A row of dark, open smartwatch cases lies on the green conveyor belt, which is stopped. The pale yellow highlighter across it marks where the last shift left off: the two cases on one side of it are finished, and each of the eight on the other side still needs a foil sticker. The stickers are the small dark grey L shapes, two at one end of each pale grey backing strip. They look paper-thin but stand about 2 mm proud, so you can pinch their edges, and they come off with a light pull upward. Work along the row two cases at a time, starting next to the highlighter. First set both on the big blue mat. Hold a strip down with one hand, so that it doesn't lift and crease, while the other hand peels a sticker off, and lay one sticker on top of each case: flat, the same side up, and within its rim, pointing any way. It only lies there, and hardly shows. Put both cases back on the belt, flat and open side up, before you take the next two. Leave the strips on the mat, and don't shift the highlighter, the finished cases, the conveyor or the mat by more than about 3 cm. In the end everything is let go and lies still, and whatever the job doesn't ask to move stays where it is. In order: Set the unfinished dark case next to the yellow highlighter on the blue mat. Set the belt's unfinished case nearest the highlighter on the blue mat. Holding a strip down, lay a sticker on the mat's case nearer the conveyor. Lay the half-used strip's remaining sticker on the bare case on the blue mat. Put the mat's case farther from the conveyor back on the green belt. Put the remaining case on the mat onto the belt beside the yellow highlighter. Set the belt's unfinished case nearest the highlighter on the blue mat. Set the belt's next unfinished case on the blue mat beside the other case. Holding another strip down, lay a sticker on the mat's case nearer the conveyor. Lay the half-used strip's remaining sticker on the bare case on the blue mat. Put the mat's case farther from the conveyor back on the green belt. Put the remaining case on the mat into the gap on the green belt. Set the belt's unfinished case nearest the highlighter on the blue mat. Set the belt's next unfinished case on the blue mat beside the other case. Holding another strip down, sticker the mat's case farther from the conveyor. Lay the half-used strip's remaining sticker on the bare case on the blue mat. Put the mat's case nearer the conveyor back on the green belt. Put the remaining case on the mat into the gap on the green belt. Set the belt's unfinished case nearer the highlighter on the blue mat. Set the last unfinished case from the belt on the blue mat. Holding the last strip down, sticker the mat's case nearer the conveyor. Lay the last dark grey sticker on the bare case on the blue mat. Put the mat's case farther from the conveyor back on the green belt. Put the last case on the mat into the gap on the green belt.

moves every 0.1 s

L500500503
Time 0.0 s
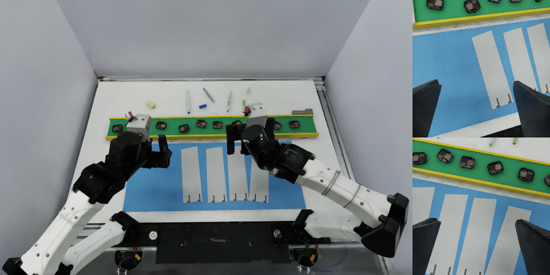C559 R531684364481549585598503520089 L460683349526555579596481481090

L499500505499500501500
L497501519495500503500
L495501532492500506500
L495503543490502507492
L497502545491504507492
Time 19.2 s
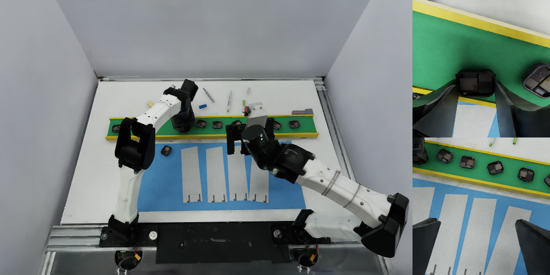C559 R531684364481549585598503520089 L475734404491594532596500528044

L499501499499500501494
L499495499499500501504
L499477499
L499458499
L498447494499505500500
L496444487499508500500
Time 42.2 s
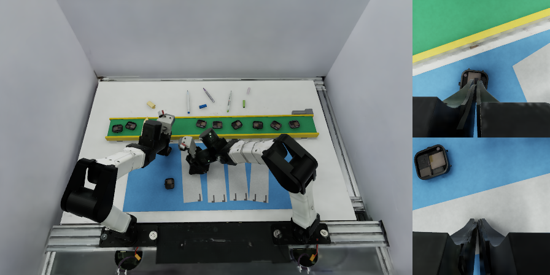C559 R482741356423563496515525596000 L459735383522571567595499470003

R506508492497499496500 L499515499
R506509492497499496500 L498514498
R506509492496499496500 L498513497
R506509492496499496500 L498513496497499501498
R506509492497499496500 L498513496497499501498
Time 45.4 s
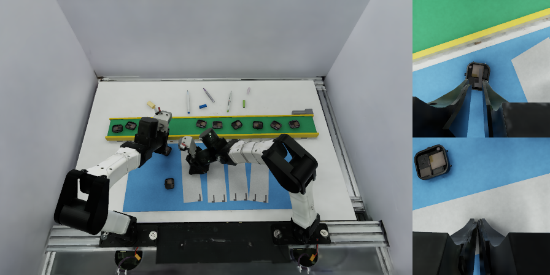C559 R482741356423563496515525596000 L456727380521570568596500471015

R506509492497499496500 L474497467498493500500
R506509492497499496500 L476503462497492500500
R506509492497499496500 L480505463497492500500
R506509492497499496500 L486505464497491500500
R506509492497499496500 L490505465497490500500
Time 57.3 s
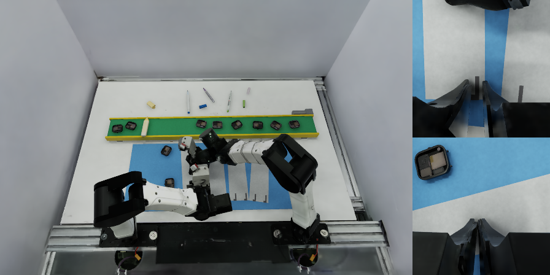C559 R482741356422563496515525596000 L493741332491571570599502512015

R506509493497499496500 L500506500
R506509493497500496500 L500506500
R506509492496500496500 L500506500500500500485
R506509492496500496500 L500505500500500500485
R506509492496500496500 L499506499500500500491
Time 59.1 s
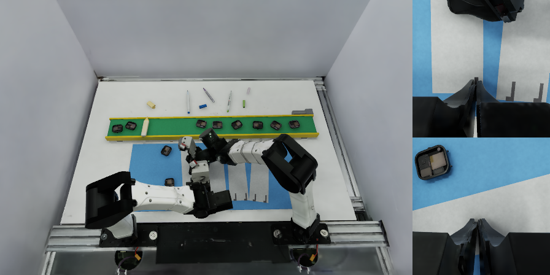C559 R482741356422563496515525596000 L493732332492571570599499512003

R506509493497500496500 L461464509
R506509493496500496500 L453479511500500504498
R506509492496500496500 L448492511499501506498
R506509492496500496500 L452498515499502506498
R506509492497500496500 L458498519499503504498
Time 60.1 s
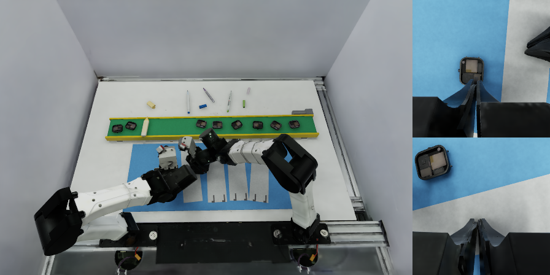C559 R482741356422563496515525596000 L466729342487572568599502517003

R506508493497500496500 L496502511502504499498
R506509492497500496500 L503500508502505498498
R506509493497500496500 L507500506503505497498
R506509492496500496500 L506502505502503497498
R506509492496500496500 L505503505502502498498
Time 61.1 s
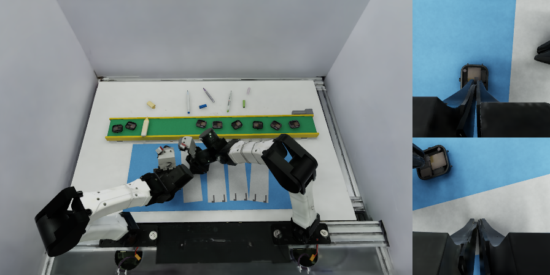C559 R482741356422563496515525596000 L464735344488572568599502515003

R506509492496500496500 L503499503
R506509493497500496500 L503497504
R506509493496500496500 L503496503
R506509493497500496500 L503496503
R506509493496500496500 L502496503
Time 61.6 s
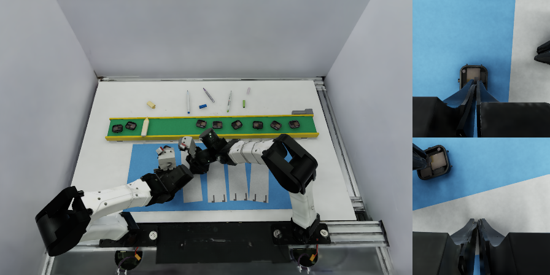C559 R482741356422563496515525596000 L464735344489572568599502515003

R506509493496500496500 L502496503
R506509493496500496500 L502496502
R506509493497500496500 L501497502
R506509493497500496500 L501497501
R506509493496500496500 L501497501
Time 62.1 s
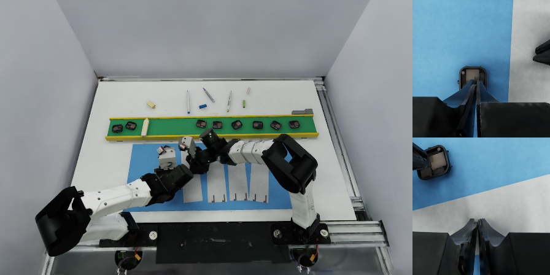C559 R482741356422563496515525596000 L464735345489572569599502513003

R506509492496500496500 L501498501
R506509493496500496500
R506509492496500496500
R506509492497500496500
R506509493497500496500 L500501501
R506509493497500496500 L499504501500499499498
R506509493496500496500 L498506501
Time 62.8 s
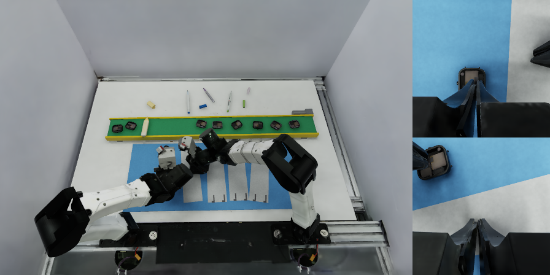C559 R482741356422563496515525596000 L464735345490571569599501514003

R506509493496500496500 L497510501500498500498
R506509493496500496500 L497510499
R506509493496500496500 L498510499
R506509492496500496500 L498510499
R506509493497500496500 L498509498
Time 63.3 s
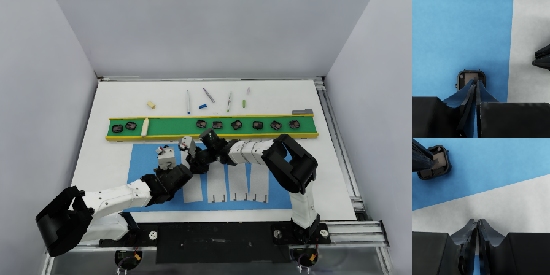C559 R482741356422563496515525596000 L464736346490571570599500514003

R506509493497500496500 L497508498
R506509493497500496500 L497506498
R506509493496500496500 L497505498
R506509493496500496500 L497505498
R506509493496500496500 L497505498
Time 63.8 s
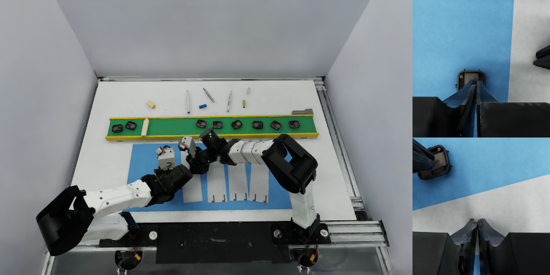C559 R482741356422563496515525596000 L464737346490571570599500514003

R506509492496500496500 L497505498
R506509493496500496500 L498503499
R506509493497500496500
R506509493497500496500
R506509493496500496500
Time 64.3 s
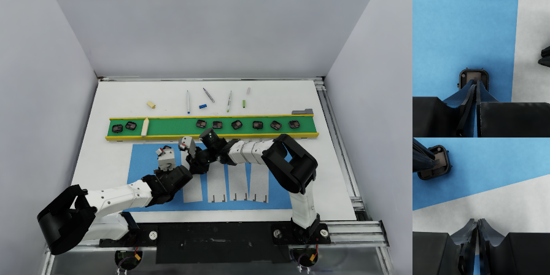C559 R482741356422563496515525596000 L463738345489571569599501515003

R506509493496500496500
R506509493496500496500
R506508493497500496500
R506509493497500496500
R506509493496500496500
R506509493496500496500
R506509493496500496500
R503504496496500496500
R500500500497500496500
R500485500496500496500
R500470500497500496500
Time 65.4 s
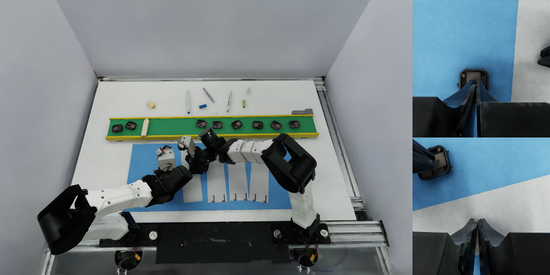C559 R482741355424565494515527595000 L463738345489572569599501515003

R501464500498500497500
R502450504 L500500500500500500514
R502435510504503503500 L500500500500500500514
R502422514506504505500 L500500500500500500512
R500427516508504507500
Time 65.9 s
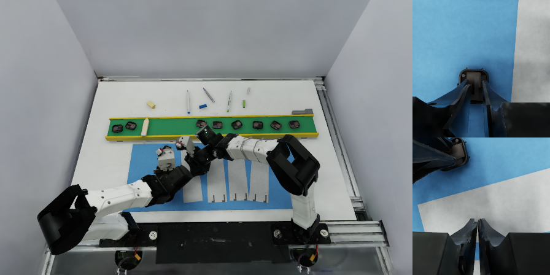C559 R484734351429570488516531594000 L463738345489572569599501515015

R511432517509507507500 L500497501
R525442515509511506500 L500495501
R531450513508513504500 L500494500
R540458515509516504500 L500491500
R544466519510519504500 L500489500
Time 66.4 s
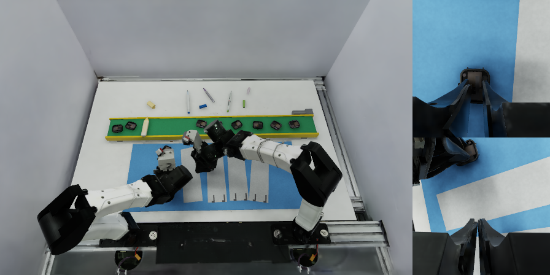C559 R492723349427569495521529594000 L463738345488572569599502515015

R549474518511520503500 L501486501
R549476520512521503500 L501486501501501499540
R545475523514521504500 L501488501501502499540
R542477524515521505500 L499491500500503500533
R531478524514517505500 L499493500500503500507
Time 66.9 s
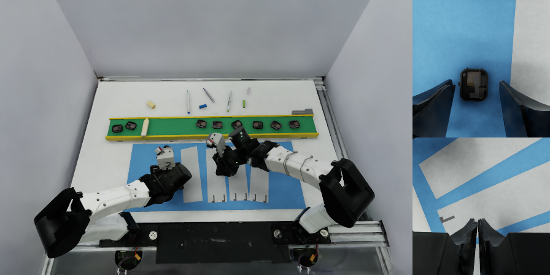C559 R509724348430571510537524590000 L463736345490571570599500515056

R526479524513515504500 L499496499499503501500
R522479524512514504500 L499497498499503501500
R522481523512514504500 L499499498499503501500
R521481521511513504500 L499499498499503501500
R517479522512512505500 L500500498498503500500
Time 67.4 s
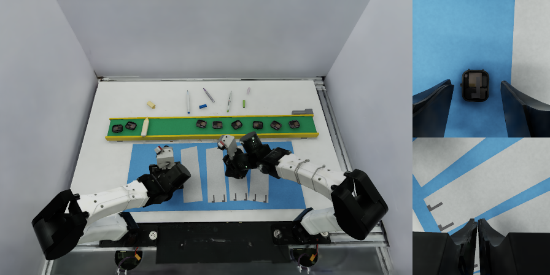C559 R518726348433571519546520586000 L463734346490570570599500513059

R512478523511510505500 L500502497
R509480522511509505500 L500503497
R507482522510508505500 L501503497
R507484521510508504500 L500504497
R507484521510508504500 L499504498
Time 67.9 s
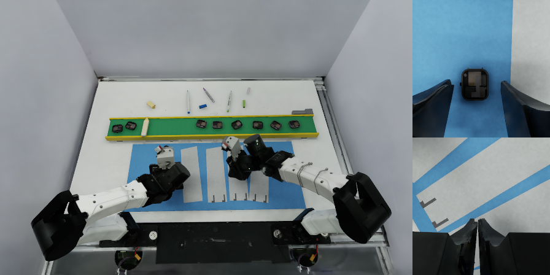C559 R522728348434571523549519585000 L463734345492571570599500511059

R505482522510508505500 L499504499
R504480522510508505500 L498504499
R503478523510507505500 L499503499
R502476523510507505500 L500502500
R502476522510507505500
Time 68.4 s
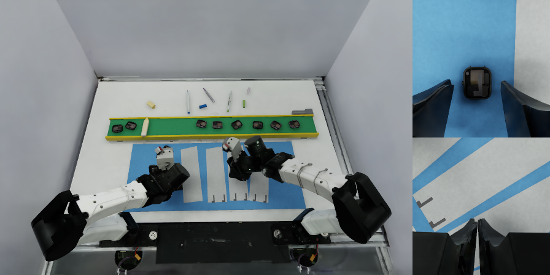C559 R522730348434571523550519585000 L463736345491572569599501511059

R503477521510507505500 L501500501
R503477521510507504500
R502479518508506504500
R501486513506504503500 L501499501
R499493507503502501500 L501499501
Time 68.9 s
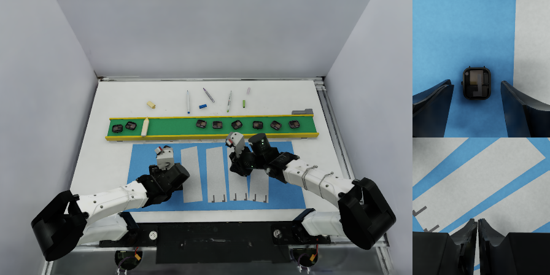C559 R523725353433567532554514583000 L463736345492572569599501511059

R499496504
R499497502
R498497501
R498497500
R498497500
R498497500
R498498500
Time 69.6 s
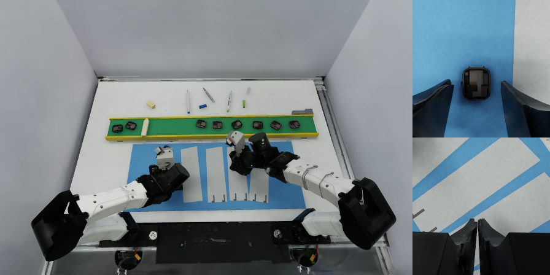C559 R523724354433566534555513582000 L463736345492572569599501511059

hold
hold
R500502499
R501501499
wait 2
R500501499
R500501499
hold
L500501501
L500502501
L500506500
L500509500
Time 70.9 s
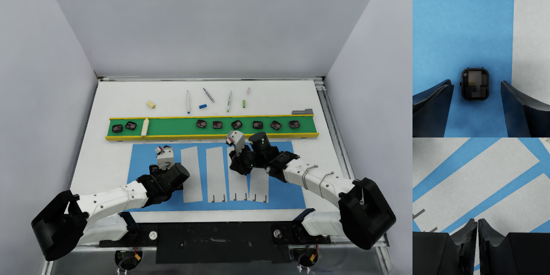C559 R523724354433566534555513582000 L463736345492572569599500511059

L499512499
L498513499
L499513500
L500512500
L500510500
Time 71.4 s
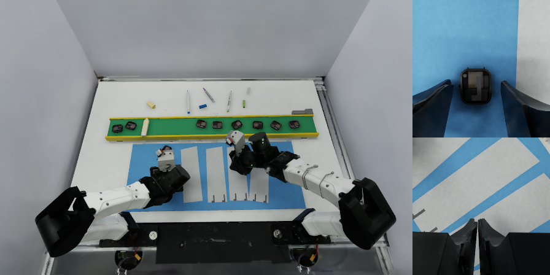C559 R523724354433566534555513582000 L463740345492572569599501511059

L500508500
L500505500
L499504500
L499503500501499500494
L498503499500499501494
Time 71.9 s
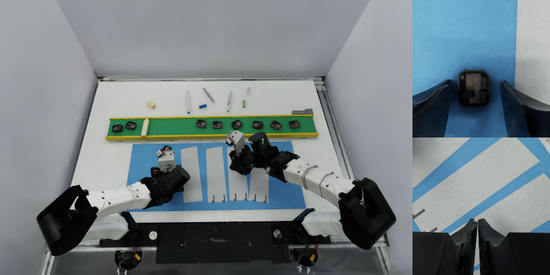C559 R523724354433566534555513582000 L463741345492572569599500511059

L498504499500499501489
L497503499500499501489
L497503499500499501489
L498501500501500501489
L498500500501500501489
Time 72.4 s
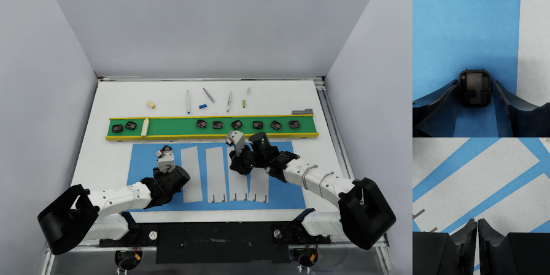C559 R523724354433566534555513582000 L463742345492572569599500512039

L499500500500500501489
L499500499500500501489
L499500499500500501494
L499500499500500501494
L499496499500500500494
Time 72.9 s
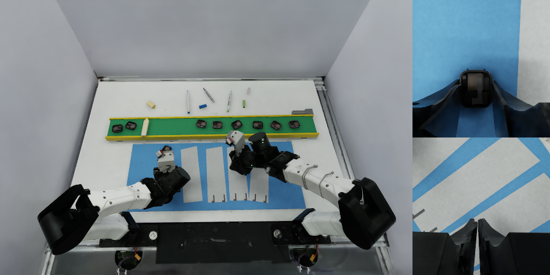C559 R523724354433566534555513582000 L463741345491571570599501512036

L499492499499500500504
L500477500
L501461502
L507446517
L510440530
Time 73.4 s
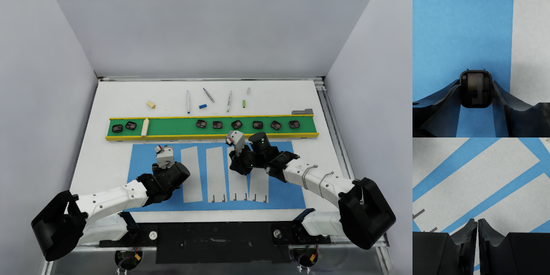C559 R523724354433566534555513582000 L464731348491570571599499513036

L508456539
L507473540497503502500
L510487539495506502500
L511491529496507501500
L517488535499507497500
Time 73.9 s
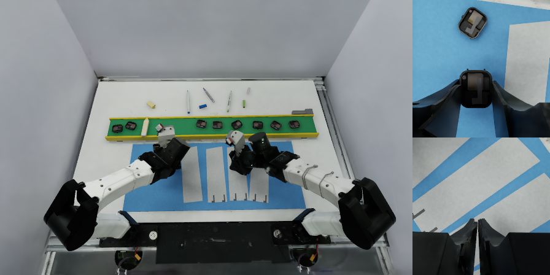C559 R523724354433566534555513582000 L463724361485572568599505516036

L521486542501506495500
L522487551502505495500
L520487543503505495500
L520487543503506494500
L520486545503506494500
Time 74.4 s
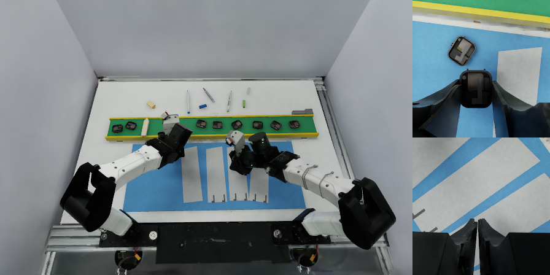C559 R523724354433566534555513582000 L466725374485573566599506515036

L522485554503505494500
L520486545504505494500
L519487544504505495500
L518487545503505495500
L519486554503504495500
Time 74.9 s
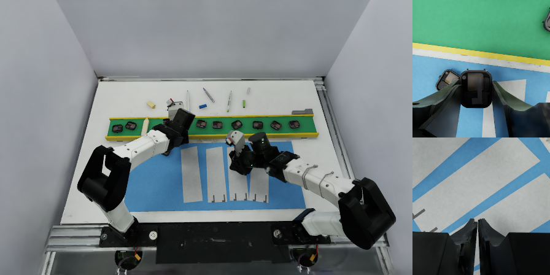C559 R523724354433566534555513582000 L469725389486573567599505515036

L516487545503504495500
L515490542503505495500
L516492541502505496500
L517492545503505495500
L514500538503504496500
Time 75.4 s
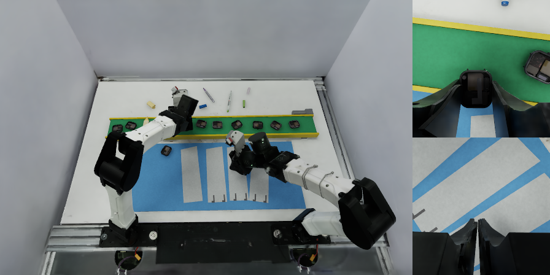C559 R523724354433566534555513582000 L472726403487573567599504515036

L510506525502504496500
L509507519502504496500
L510504518503504495500
L509501517504504495500
L509499515505504494500
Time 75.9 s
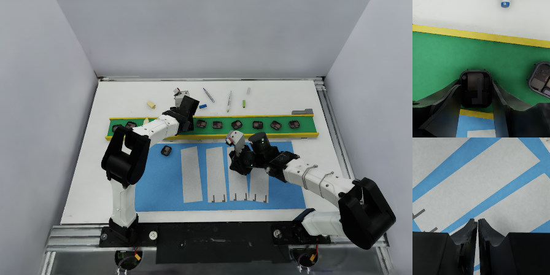C559 R523724354433566534555513582000 L473732406486574566599505515036

L508499513504504495500
L507502510503504495500
L505505508502504496500
L504507506501504497500
L504506506501504497500
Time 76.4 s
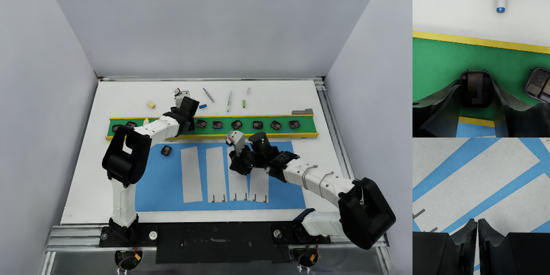C559 R523724354433566534555513582000 L474733408488572568599503514036

L504504506501503497500
L504504506500503497500
L504504505500503497500
L504504505500503497500
L504504505500503497500
L504504505500503497500
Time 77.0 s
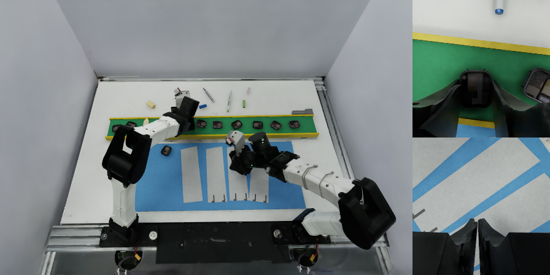C559 R523724354433566534555513582000 L474733408488572569599503514036

L503504505500503497500
L502504504500502498500
L502504503
L501504502
L500503501
